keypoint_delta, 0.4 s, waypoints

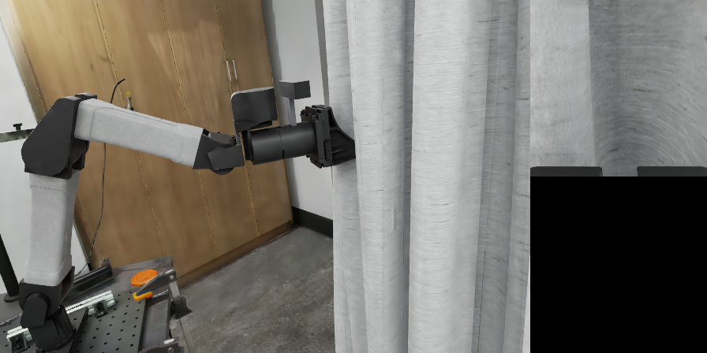R 140 187 620, 97 3 22, 22 0 -97, 0. Camera 469, -5 31 95, 99 16 0

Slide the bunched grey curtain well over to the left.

R453498566494500517497500518
